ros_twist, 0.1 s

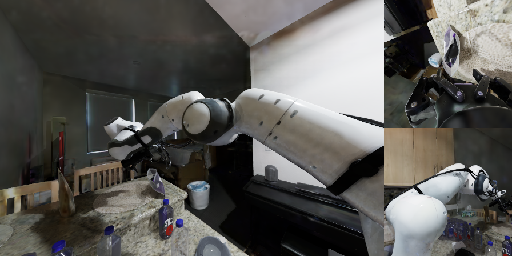R 842 12 308, 28 -56 -78, 34 82 -46, 88. Camera 112 326 535, 71 -71 1, -71 -71 -2

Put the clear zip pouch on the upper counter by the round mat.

twist: {linear: {x: -0.001, y: 0.001, z: 0.006}, angular: {x: 0.00, y: 0.00, z: 0.00}}
gripper: {position: 0.088}
